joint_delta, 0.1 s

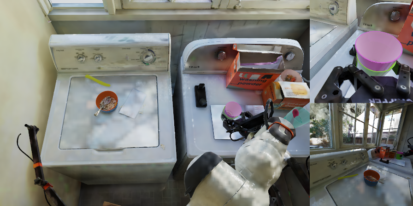R joints -28 21 -8 -121 89 118 42, 606 -202 132, 72 55 -44, 61 -79 0, 73. Camera 95 59 1090, 44 10 -89, 24 -97 1

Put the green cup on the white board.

R468564483585551510526459
